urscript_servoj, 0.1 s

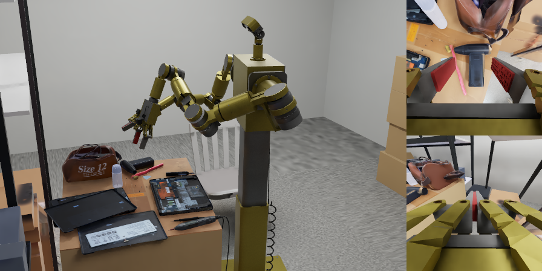R joints -81 59 -136 118 -8 -35 -142, 618 -217 95, 80 51 -31, 54 -84 0, 0. L joints -151 -114 154 -66 -24 113 -92, 550 86 118, 36 16 -92, 42 -91 0, 64. Torso joints 391. Base. Head 0 43. Camera 516 2001 852, -13 -93 -34, -99 13 0
servoj([-1.4120, 1.0280, -2.3823, 2.0665, -0.1396, -0.6079, -2.4818]) # right
rq_move(255) # right
servoj([-2.6432, -1.9983, 2.6933, -1.1544, -0.4165, 1.9636, -1.6143]) # left
rq_move(59) # left
set_torso([0.391])
set_base([0.000, 0.000, 0.0000])
set_head([0.0005, 0.7485])

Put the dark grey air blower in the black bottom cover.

servoj([-2.6363, -1.9983, 2.6989, -1.1508, -0.4121, 1.9525, -1.6143]) # left
rq_move(50) # left
set_base([0.000, 0.000, -0.0004])
set_head([0.0000, 0.7471])
